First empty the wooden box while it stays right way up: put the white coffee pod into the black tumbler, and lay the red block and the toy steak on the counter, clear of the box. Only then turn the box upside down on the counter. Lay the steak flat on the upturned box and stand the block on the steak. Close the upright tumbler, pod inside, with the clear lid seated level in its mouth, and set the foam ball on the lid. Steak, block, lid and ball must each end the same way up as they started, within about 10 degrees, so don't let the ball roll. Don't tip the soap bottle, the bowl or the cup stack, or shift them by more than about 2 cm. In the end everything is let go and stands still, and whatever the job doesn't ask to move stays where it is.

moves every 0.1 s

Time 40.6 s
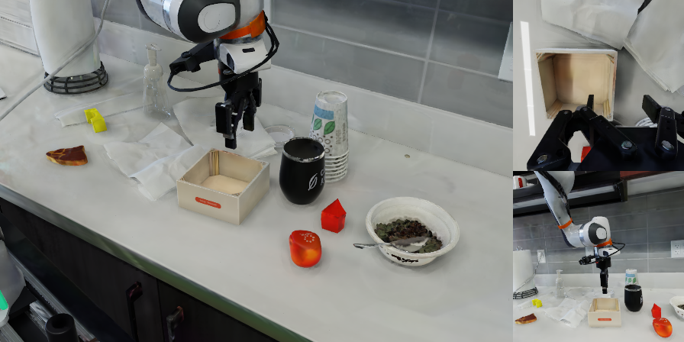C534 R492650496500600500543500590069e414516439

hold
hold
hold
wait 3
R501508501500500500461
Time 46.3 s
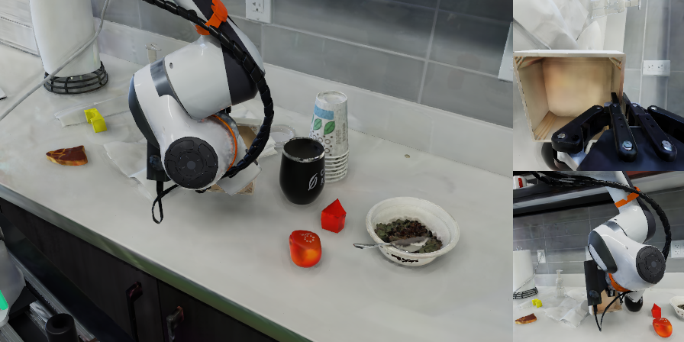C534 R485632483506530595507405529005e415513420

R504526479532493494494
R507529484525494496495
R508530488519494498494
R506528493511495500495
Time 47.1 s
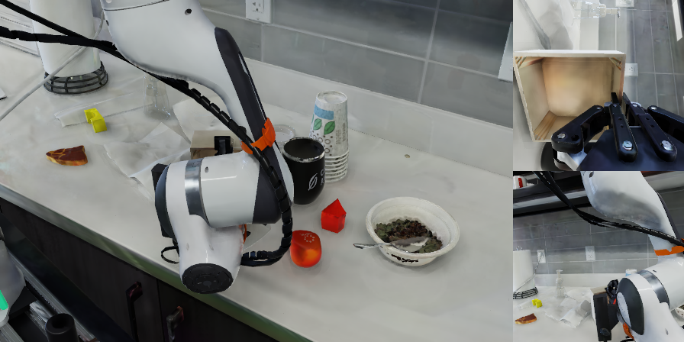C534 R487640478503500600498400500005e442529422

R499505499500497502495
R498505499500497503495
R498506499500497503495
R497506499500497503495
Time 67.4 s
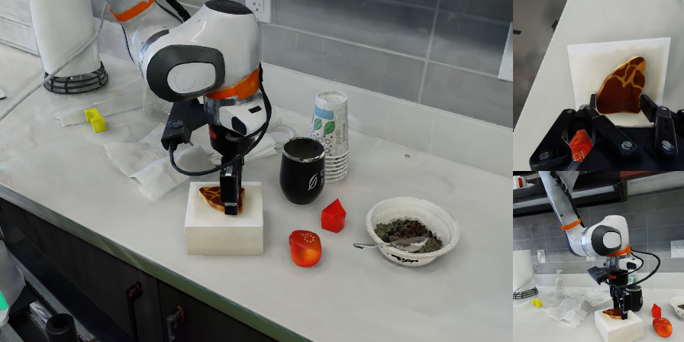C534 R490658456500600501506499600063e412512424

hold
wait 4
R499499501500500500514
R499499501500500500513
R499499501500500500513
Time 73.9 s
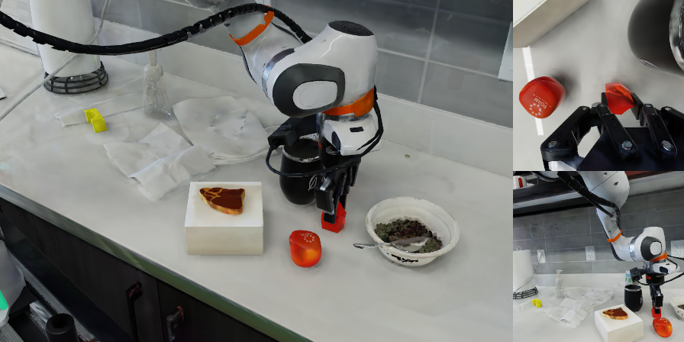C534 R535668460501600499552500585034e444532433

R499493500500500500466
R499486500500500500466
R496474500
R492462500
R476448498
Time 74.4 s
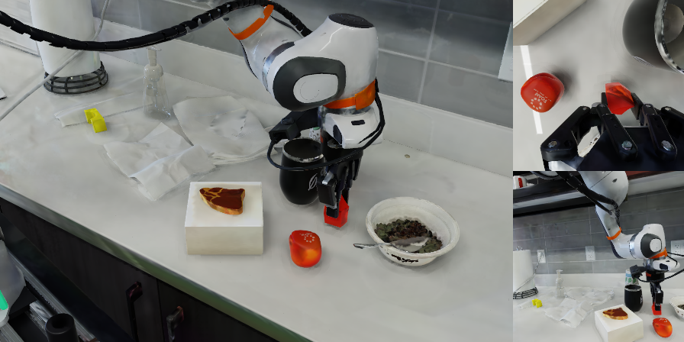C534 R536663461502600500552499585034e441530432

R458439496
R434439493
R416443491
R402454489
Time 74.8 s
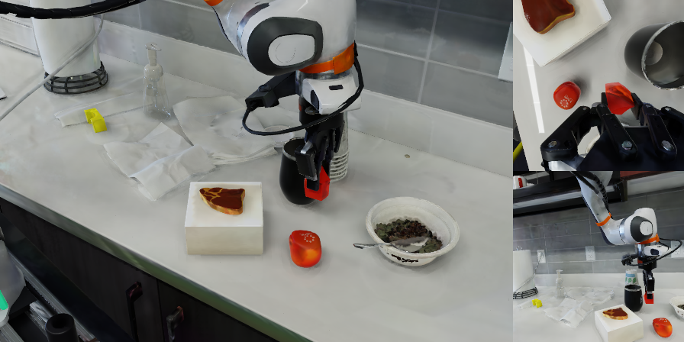C534 R524649461502600500552499585034e428520429

R395464488
R399477487
R406486488
R427498490
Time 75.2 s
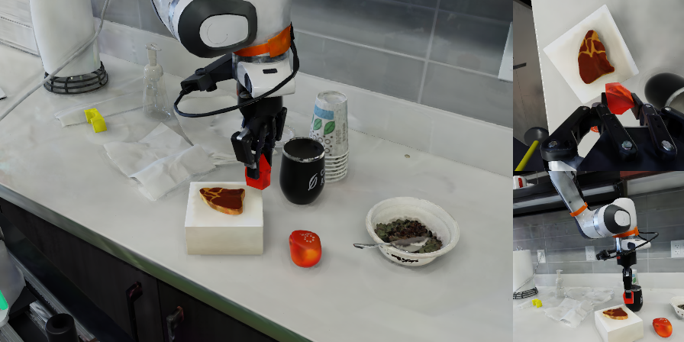C534 R499643459500600499552501585034e409511423

R447506492
R468512495
R482515497
R491513499
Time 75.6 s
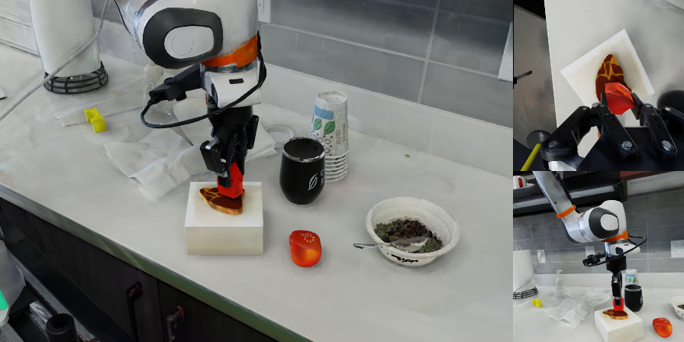C534 R489647457500600500552500585034e402510421

R495510500
R497507501
R497504501
R498502501
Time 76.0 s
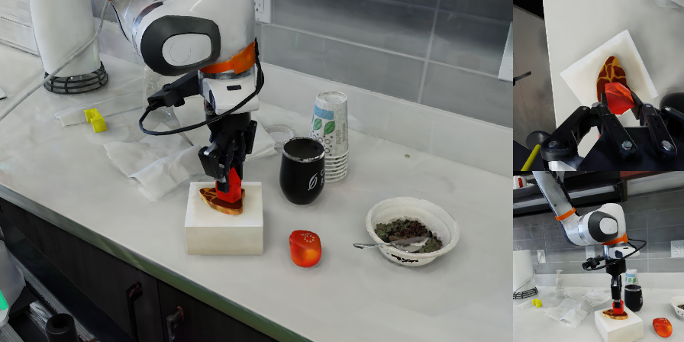C534 R489649457500600500552500585034e403510421

R497501501
R497500501
R497500501
R498500500
hold
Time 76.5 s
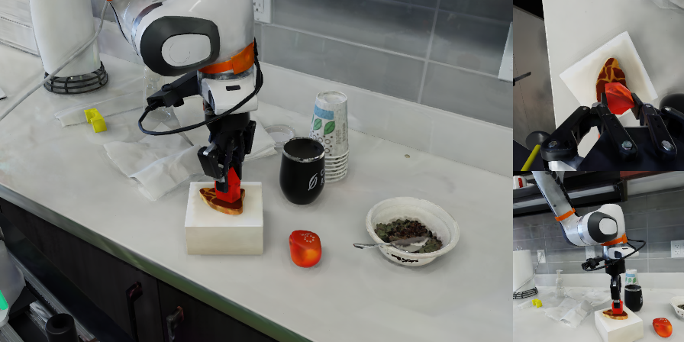C534 R488649457500600500552500585034e403510422

hold
R500499498
R500499498
R500499498
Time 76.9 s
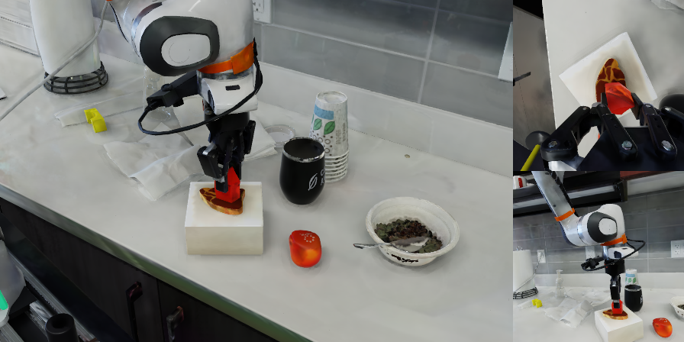C534 R488649457500600500552500585034e403510422

R500499498
R500499498500500500540
R499499498500500500540
R499499499500500500540
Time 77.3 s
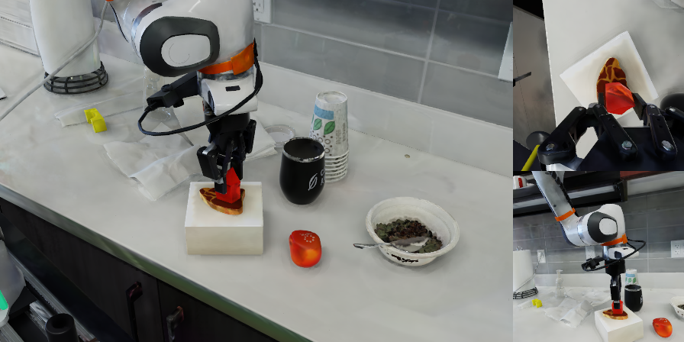C534 R488649457500600500552500585046e403510422

R499498500500500500540
R500488500500500500533
R500478500500500500525
R500472501500499500517
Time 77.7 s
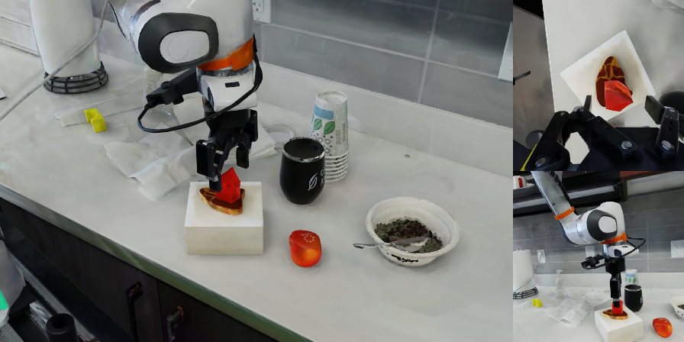C534 R489647457502600500552499585079e401510421

R499468502499499501508
R503470514499496502500
R507474525499494502500
R515482546499489503500
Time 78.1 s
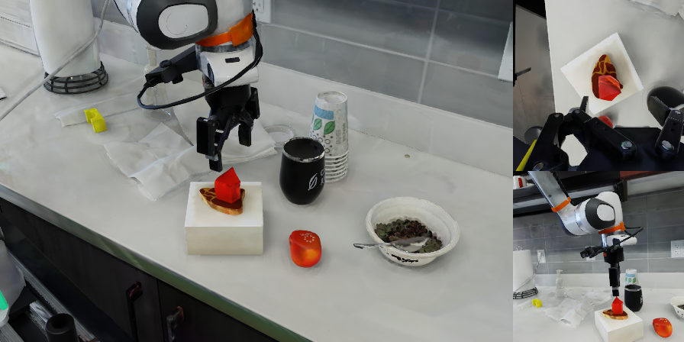C534 R490638460503600500550498587083e397509420

R520491562499485503500
R526501575499480504500
R531510582499476504500
R535517584498473505500
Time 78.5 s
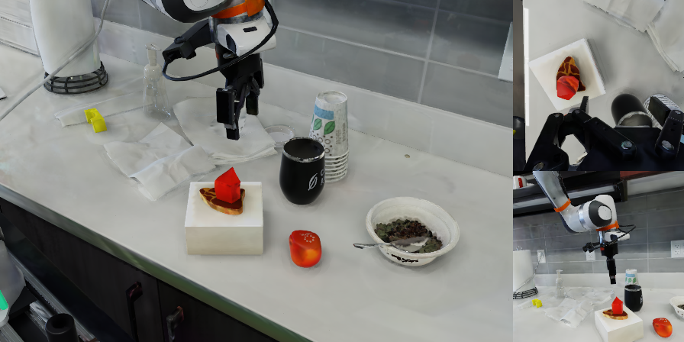C534 R495635481505600502533497594083e404511425

R537522584497472505500
R538526583497471505500
R539528584497470504500
R539531583497470504500
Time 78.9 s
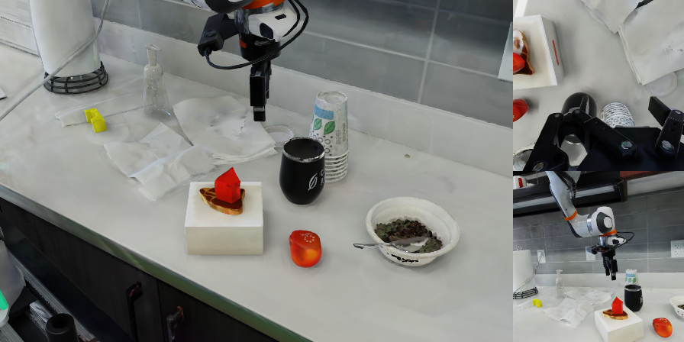C534 R502638502504600502509498600083e418516435

R539533583497471504500
R538538581497473503500
R537542580497475503500
R533546569497479503500
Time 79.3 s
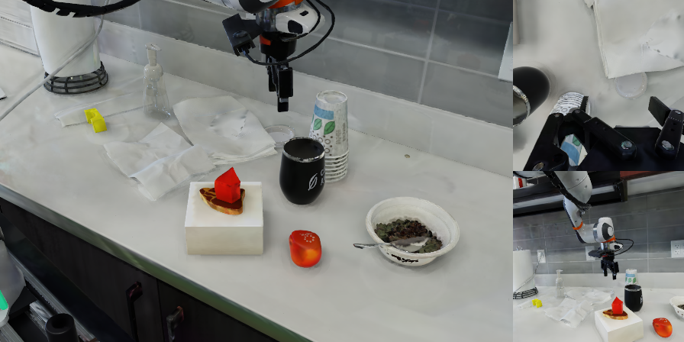C534 R512646527502600503480498598083e434530448

R529548559497482503500
R522544542497487502500
R517538529497490502500
R511526517497494502500
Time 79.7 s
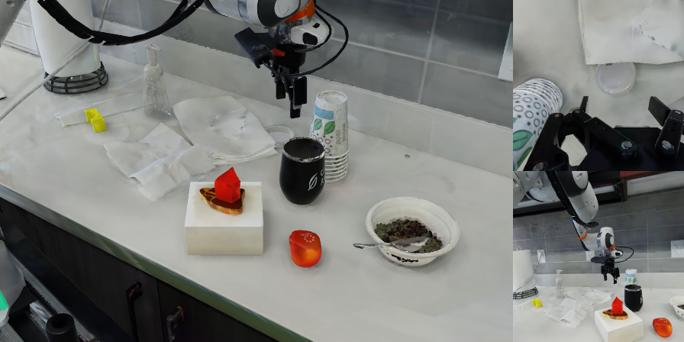C534 R517657539501600503469498595083e442543456

R507516510497495501500
R504509506497496501500
R502506504497497501500
R500507503497497501500
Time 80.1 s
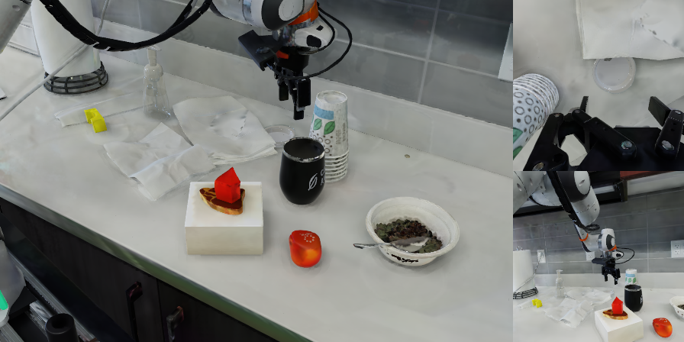C534 R518658540501600503468498595083e443545457

R499508502497497501500
R500508503497498501500
R501507502
R503504501
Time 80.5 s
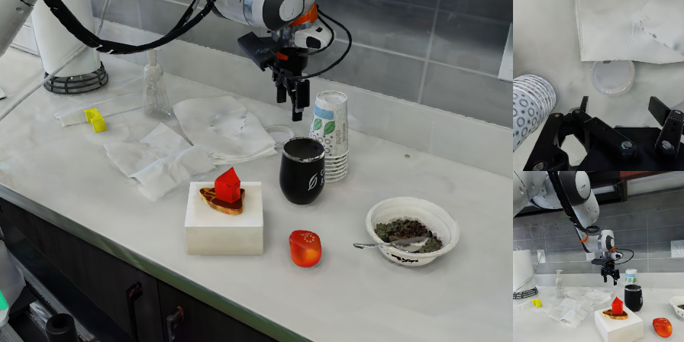C534 R518660541500600501466499594083e444547459

R504501499
R503499498
R501498498
R499498499
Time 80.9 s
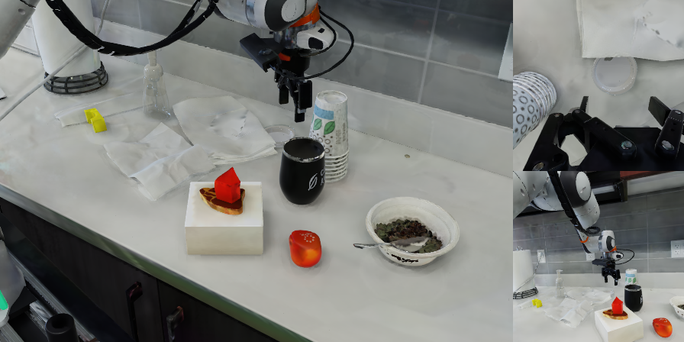C534 R519661541500600500466500594083e444548459

R498499499
R498499499
R498499499
R498499499
R498499499
R499499498
R499499498
R499509498
R498519498
R498529499
R500537501
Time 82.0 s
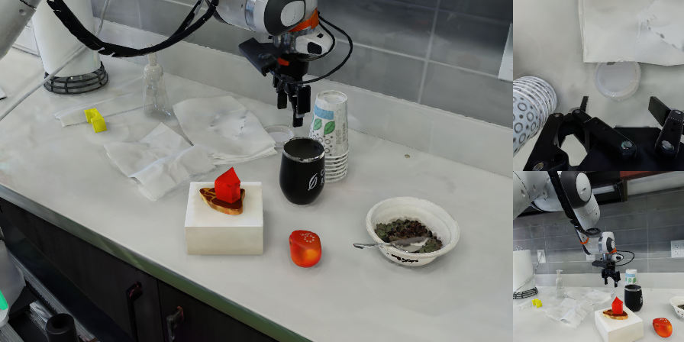C534 R518664540499600498466501594083e444549460

R501536503
R502532504
R498522503502500498500
R495514502502500498500
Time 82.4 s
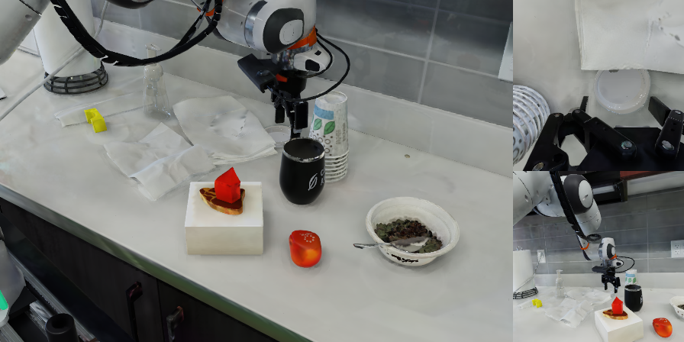C534 R516672539498600498465501594083e446553461

R491507501502500498500
R489504499502500498500
R488502497502501498500
R487499496502501498500
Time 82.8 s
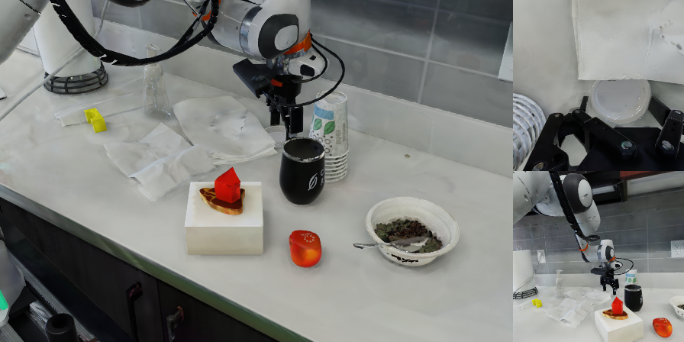C534 R514675539498600499464501593083e445552461

R490498497502501498500
R493497498502501498500
R496497500502502498500
R497498501502502498500
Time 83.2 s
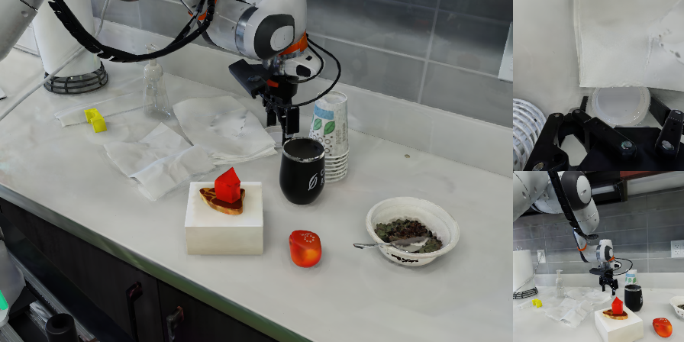C534 R512674538498600499464501593083e445550460

R498499501502502498500
R499499501502501498500
hold
hold
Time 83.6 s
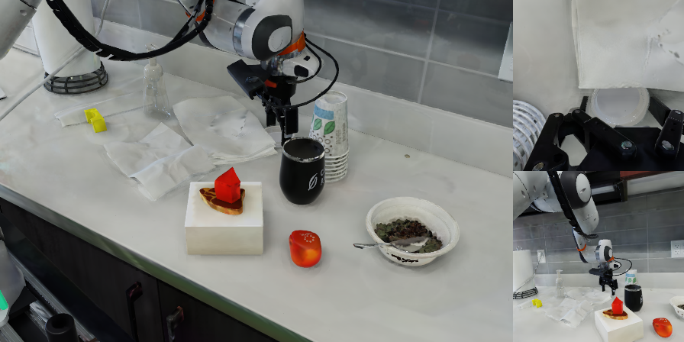C534 R512674538500600500465500594083e444549460

hold
hold
hold
hold
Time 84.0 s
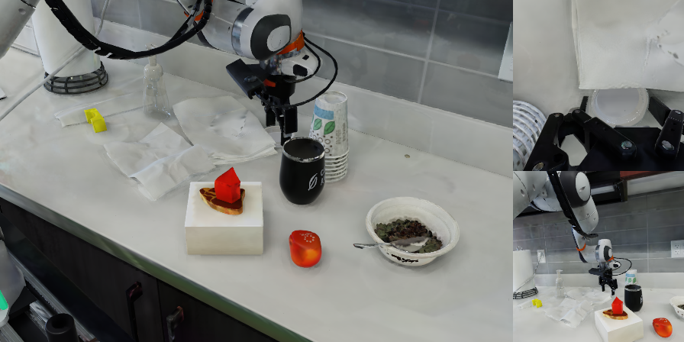C534 R512674538500600500465500594083e444549460

hold
hold
hold
hold
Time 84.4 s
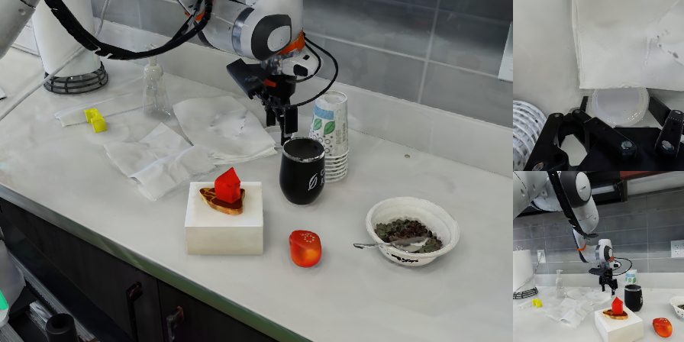C534 R512674538500600500465500594083e444549460

hold
hold
R500502501500500500460
R500502501500500500460
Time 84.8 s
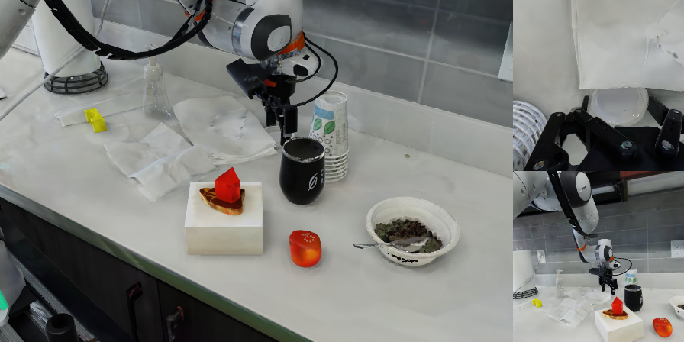C534 R512674538500600501465499594079e444549460

R500502501500500500460
R500503501500500500460
R504502502500500500460
R508501503500500500460
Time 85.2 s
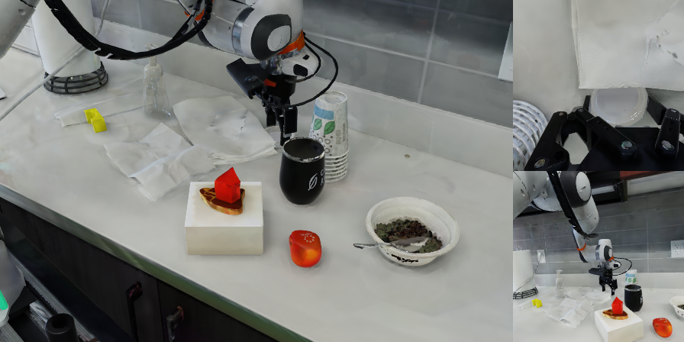C534 R512673538500600501465499594077e444549460

R513501505
R518501507
R519496508
R519492508
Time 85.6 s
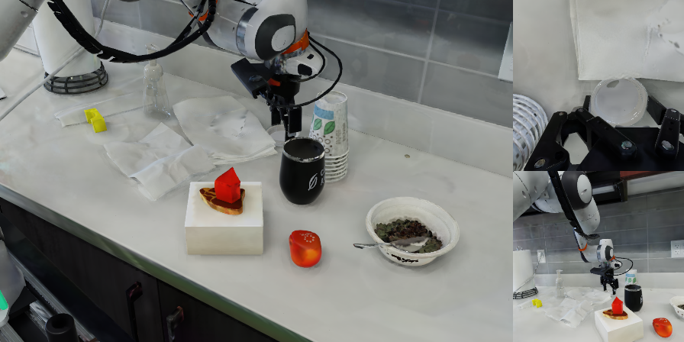C534 R515673539501600502466499594077e445550460

R514481506
R510472505
R501462501
R493453497498498502490
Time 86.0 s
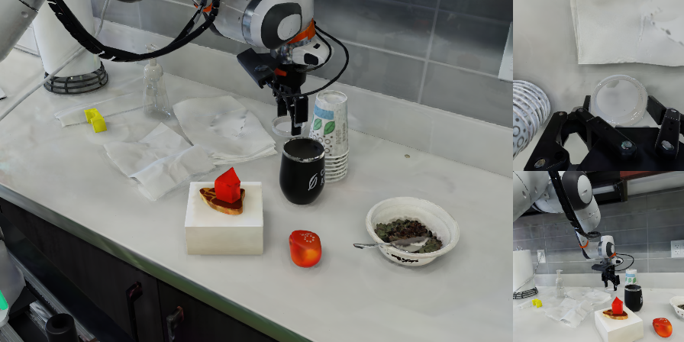C534 R518667541502600502467499594077e445549459

R481442484498497502490
R470435472498497502490
R462435453499496502490
R457438438499496502490
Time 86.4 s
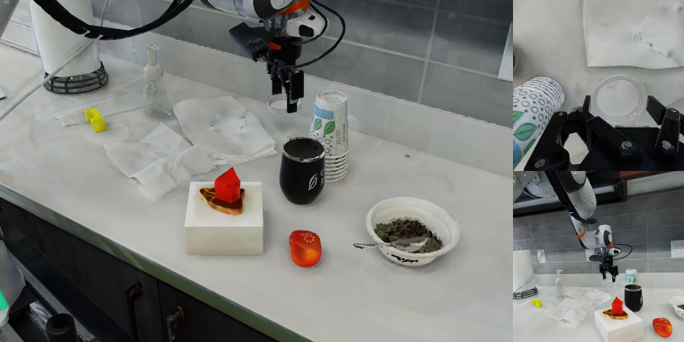C534 R514651536502600501465500594077e439538453

R461446423499496503490
R467453414499496503490
R480463409500496502490
R491471409501496502490
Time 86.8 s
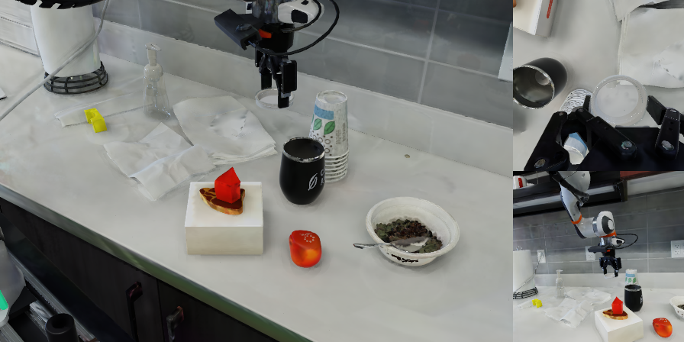C534 R509638513501600499461502592077e428523440

R506482414502496502490
R519491421502497501490
R527502437503497501490
R530509452503498501490
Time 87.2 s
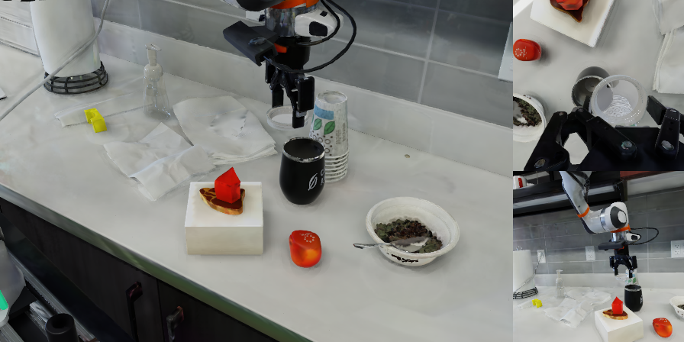C534 R515636488501600498459503591077e424518432

R524511472503498501490
R520512486503498501490
R513508498503498501490
R509503504503499501490
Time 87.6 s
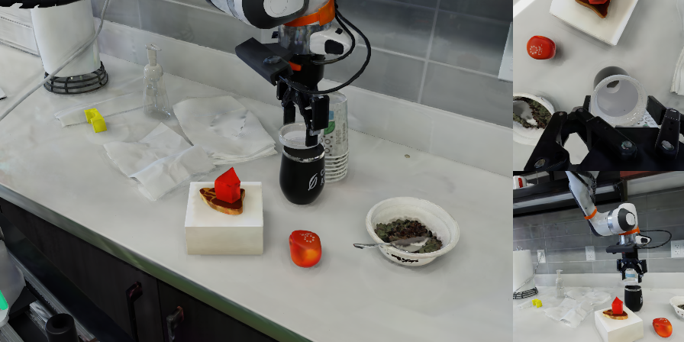C534 R519640481500600498458502591077e426519431

R508499506503499500490
R507497506503499500490
R507496506
R506497505
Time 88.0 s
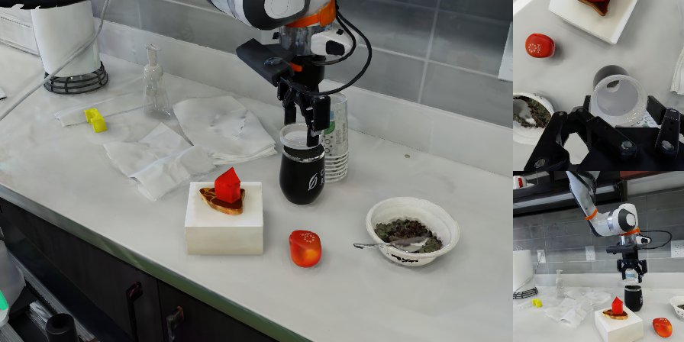C534 R520640481501600499457502590077e427519431

R506497505
R504499503
R502501502
R500501502
